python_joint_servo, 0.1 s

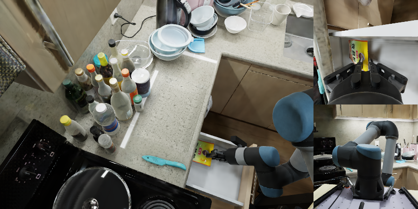R joints -202 -22 132 -225 -59 41, 508 79 -98, 53 35 -77, -64 -44 -63, 16. Camera 495 427 901, 36 -29 -88, -64 -76 -1
arm.servo_j([-3.522, -0.387, 2.298, -3.921, -1.024, 0.722])
arm.gripper.move(0.016)

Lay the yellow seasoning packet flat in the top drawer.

arm.servo_j([-3.525, -0.380, 2.296, -3.915, -1.021, 0.721])
arm.gripper.move(0.000)
